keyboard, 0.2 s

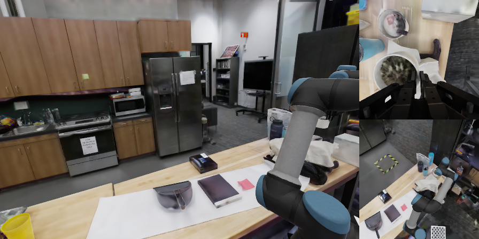R 887 361 1001, -5 100 8, 51 10 -85, 6. Camera 677, -2 30 95, 100 6 0

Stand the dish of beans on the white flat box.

> a94 f19 w30 q9 x6
